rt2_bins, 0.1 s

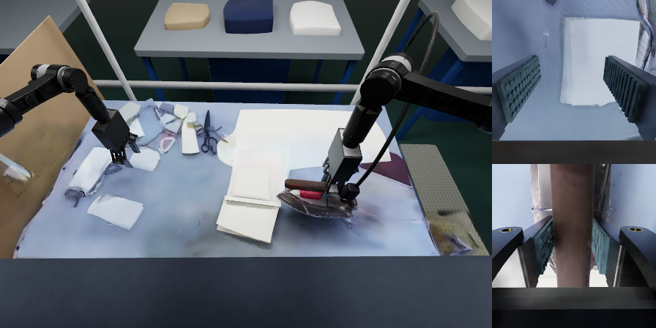R 431 -236 145, -6 1 -100, -99 10 6, 30. L 612 425 52, 0 0 -100, 99 -16 0, 59. Base. Head 0 57. Camera 112 -1 771, 55 0 -84, 0 -100 -1

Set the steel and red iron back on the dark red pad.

0 132 105 128 128 126 127 204 128 128 128 128 128 128 73 128 128 128 128 128
